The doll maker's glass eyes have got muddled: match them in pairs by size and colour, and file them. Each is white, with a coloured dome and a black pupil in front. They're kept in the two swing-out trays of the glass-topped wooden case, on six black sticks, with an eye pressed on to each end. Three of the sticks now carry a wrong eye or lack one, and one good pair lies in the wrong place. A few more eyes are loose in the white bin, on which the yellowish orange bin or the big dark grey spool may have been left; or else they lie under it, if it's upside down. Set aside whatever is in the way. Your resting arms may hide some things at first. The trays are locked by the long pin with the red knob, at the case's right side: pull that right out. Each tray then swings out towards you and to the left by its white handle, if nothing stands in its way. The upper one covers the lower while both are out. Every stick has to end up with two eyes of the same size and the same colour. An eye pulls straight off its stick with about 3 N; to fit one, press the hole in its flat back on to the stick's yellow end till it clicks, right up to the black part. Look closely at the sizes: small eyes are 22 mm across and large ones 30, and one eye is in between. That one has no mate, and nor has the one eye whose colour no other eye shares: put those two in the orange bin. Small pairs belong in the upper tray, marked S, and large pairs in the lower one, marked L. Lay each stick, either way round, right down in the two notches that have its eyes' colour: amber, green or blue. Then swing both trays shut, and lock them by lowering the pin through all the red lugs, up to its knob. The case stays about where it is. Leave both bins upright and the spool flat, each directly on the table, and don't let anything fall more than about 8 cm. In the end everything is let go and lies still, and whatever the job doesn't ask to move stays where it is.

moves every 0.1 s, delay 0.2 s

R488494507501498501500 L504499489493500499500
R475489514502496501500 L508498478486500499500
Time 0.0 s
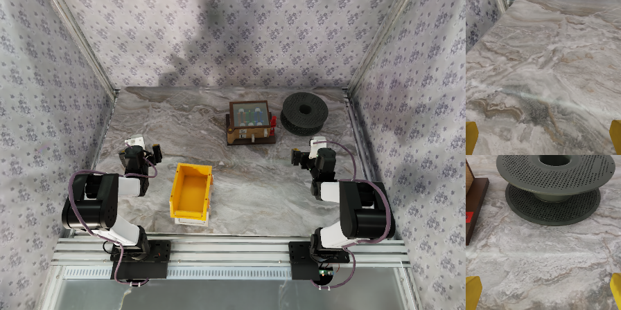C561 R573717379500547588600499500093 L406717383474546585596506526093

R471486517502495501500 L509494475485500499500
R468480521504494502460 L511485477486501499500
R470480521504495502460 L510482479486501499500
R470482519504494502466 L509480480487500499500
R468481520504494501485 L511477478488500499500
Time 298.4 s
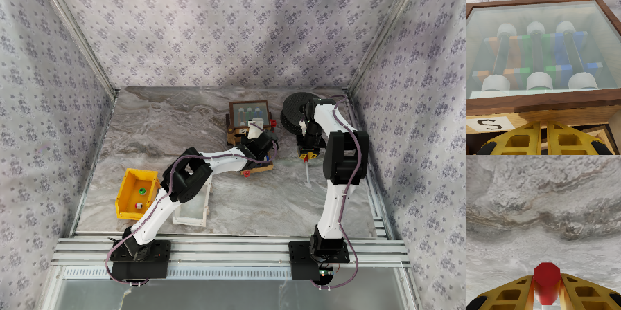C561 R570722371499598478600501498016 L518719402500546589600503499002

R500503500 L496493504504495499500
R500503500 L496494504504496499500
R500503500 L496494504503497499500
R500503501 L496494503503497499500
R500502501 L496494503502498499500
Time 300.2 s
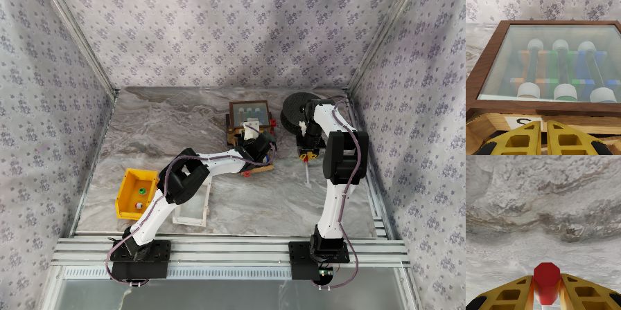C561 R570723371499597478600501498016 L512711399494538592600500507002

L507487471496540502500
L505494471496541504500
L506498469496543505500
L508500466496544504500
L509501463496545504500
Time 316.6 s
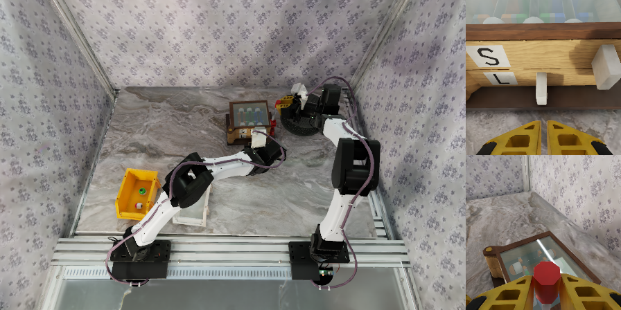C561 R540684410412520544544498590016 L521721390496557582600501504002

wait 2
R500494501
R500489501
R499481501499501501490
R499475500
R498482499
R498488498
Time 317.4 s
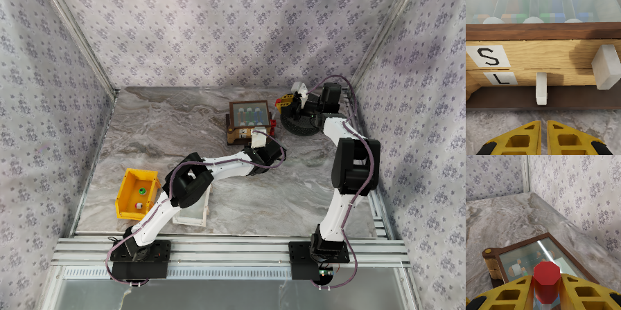C561 R540682410412519544544499590016 L521721390496557582600501504002

R499493497
R499496497
R498499497
R498500496
R499500497
R498500497
R498500496
R499500497
R498500497
R499498497
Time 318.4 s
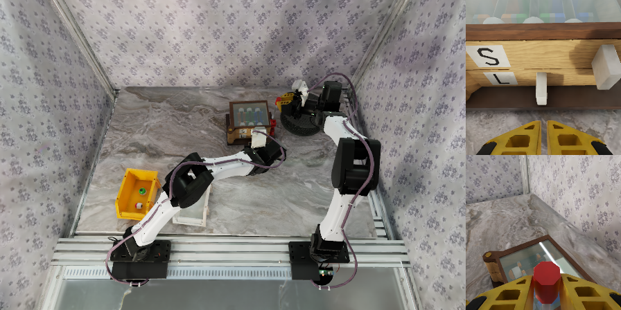C561 R540682411412519544545500589016 L521721390496557582600501504002

R499497498
R499495499
R500494499
R500494500
R500494499
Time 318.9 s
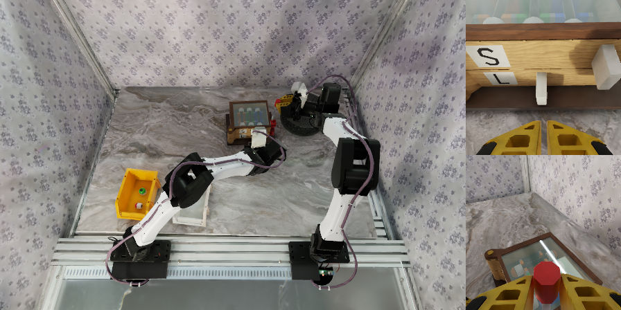C561 R540683410412520544545501589016 L521721390496557582600501504002

R500494499
R500494499
R500497500
hold
hold
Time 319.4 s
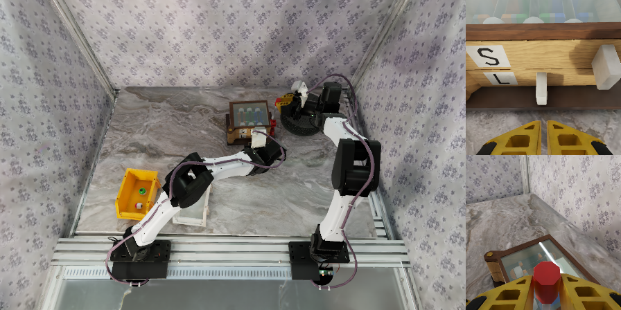C561 R540681410412519544545500589016 L521721390496557582600501504002

hold
R500503501
R500505501
R500508501
R499510501
R499510501
R500509501
R500508501
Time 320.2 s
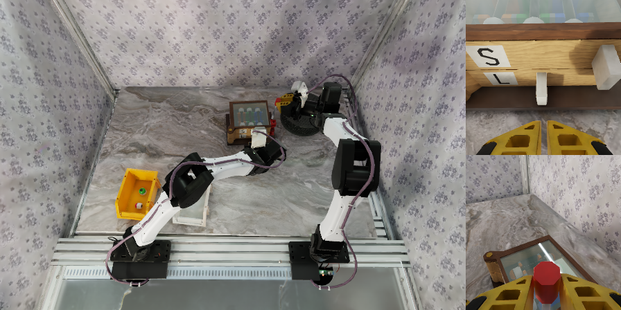C561 R539681410412519544545499589016 L521721390496557582600501504002

R501509501
R501509501
R501509501
R501508501
R501508501
R501507502
R500507502
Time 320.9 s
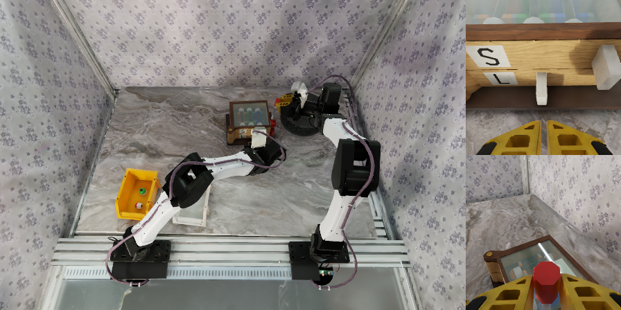C561 R539682410412519544545498589016 L521721390496557582600501504002

R501507502
R500506501
R500504501
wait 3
R501502500499499497490
R502505499498499493490
R502504499498499493490
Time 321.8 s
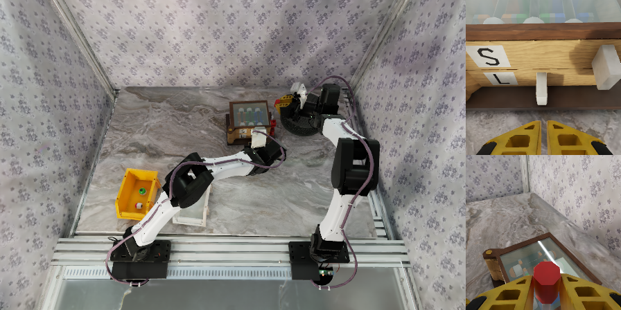C561 R539684410412519544545500589016 L521721390496557582600501504002

R502501500499499495490
R501499499500499497490
hold
R501498499
R501498499
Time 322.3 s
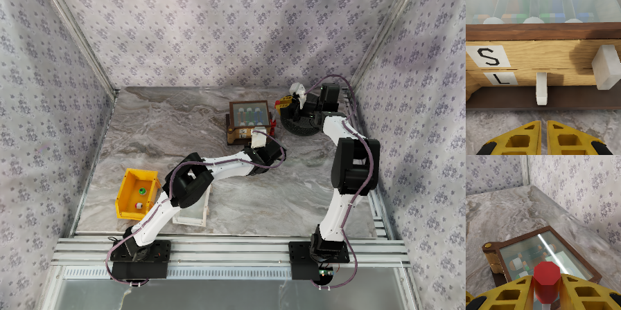C561 R540685410413524543545500589016 L521721390496557582600501504002

R501498500
R501497500
R500497501
R500498500
R500498500
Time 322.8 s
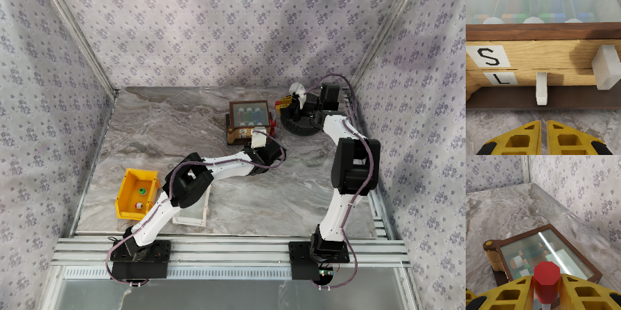C561 R540685410413526543544499590016 L521721390496557582600501504002

R500498500
R500498500
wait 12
R500500500
R500502500
R500503500
R500505500
R500506499
R500506499
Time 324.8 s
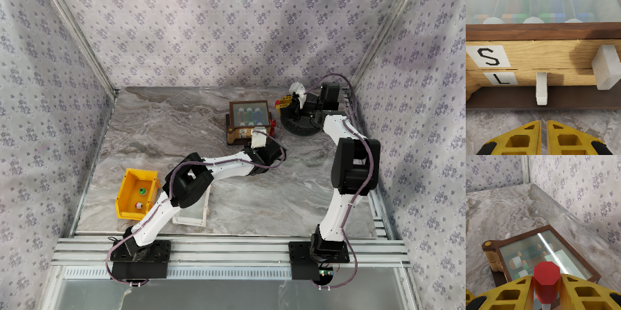C561 R540685410413525543544498590016 L521721390496557582600501504002

R500507499
R500507498
R500507498
R499507498
R499507498
R500507498
R500505499
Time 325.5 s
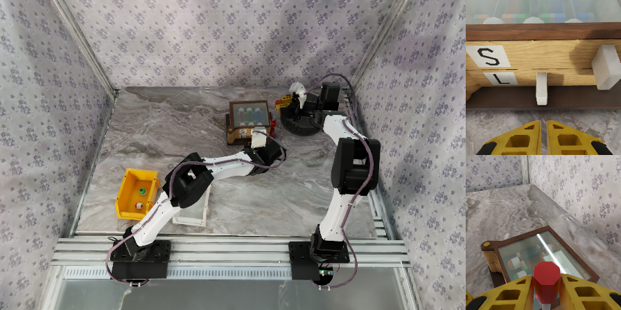C561 R540685410413525543544498590016 L521721390496557582600501504002

R500504500
R500504500
R500503500
R500503500
R500503500
R500503500
R500503500
R500503500
R500503500
R500503500
R500500500500500500490
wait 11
R500496500
R500492500
R500486500
R501480500499501500490
R501474500
R501467500499501499490
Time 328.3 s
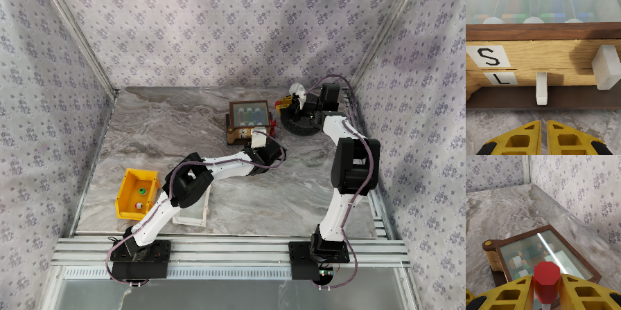C561 R540685410413525543544499590016 L521721390496557582600501504002

R500471501
R500477500
R500483499
R501485499503501499490
R501488499503501499490
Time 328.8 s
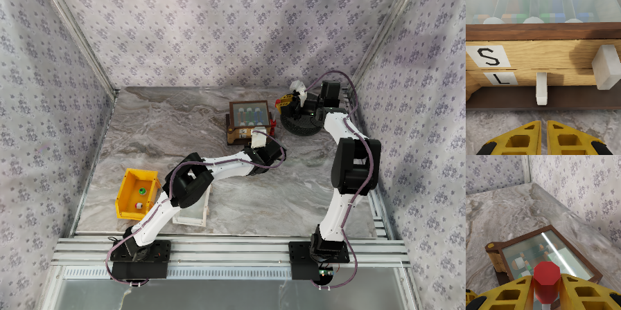C561 R540684410413527542544502590016 L521721390496557582600501504002

R500489499503501499490
R500489499503500499490
R500488499503500500490
R500487499504500500490
R500487499504500500490
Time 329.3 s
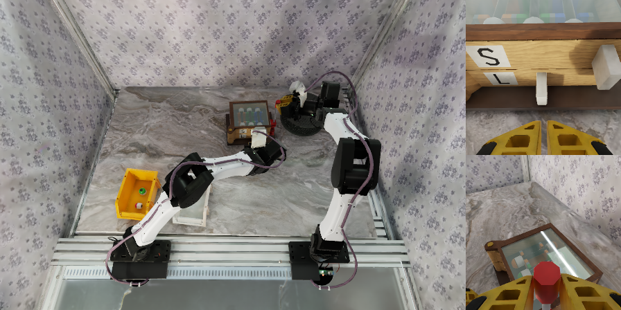C561 R540684410414527542545503589016 L521721390496557582600501504002

R500486499504500500490
R500485500504500500490
R500485500504500500490
R500485500504500500490
R500485500504500500490
R500486500504500500490
R499486500504500500490
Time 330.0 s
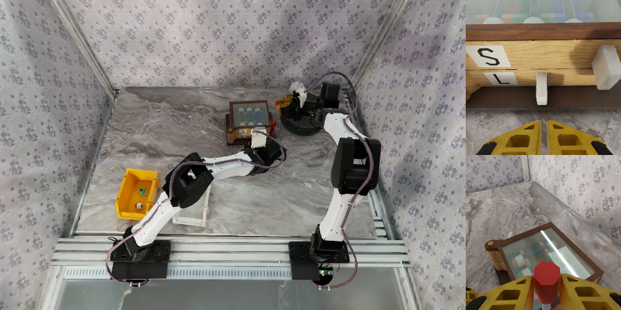C561 R540685410414527542545503589016 L521721390496557582600501504002

R500488500503500500490
R500491500
R500496500
hold
hold
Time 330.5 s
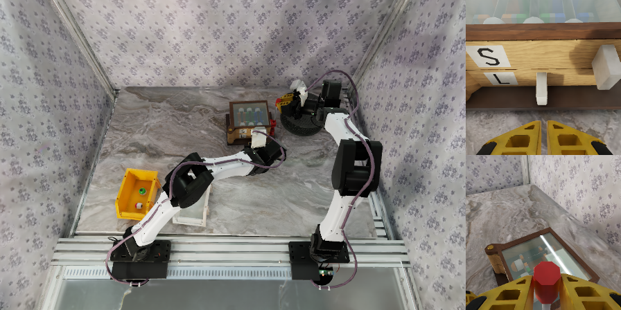C561 R540681409414526543545500589016 L521722390496557582600501504002

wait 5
R500504500
R500507500
R500509500
R500509500
R500509500
R500509499
